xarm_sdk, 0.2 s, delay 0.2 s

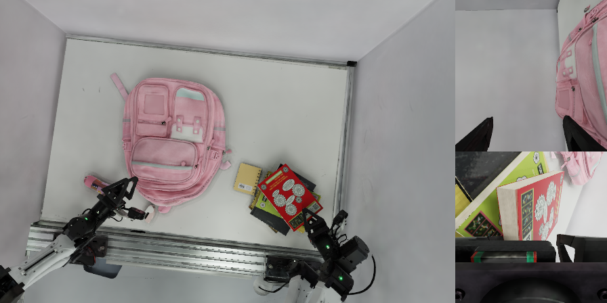R 211 -398 142, 67 44 -60, 47 38 80, 68. L 271 185 207, 80 -61 3, 3 -2 -100, 78. Camera 357 -126 1174, 4 1 -100, 10 -99 -1
right.set_servo_cartesian([211.3, -398.4, 141.7, 127.2, 3.0, 125.4])
right.set_gripper_position(608)
left.set_servo_cartesian([270.8, 184.7, 207.5, -88.1, 0.3, -127.3])
left.set_gripper_position(695)

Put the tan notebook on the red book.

right.set_servo_cartesian([179.0, -402.6, 120.8, 131.3, -0.5, 126.0])
right.set_gripper_position(610)
left.set_servo_cartesian([270.8, 184.8, 207.7, -88.1, 0.3, -127.3])
left.set_gripper_position(707)
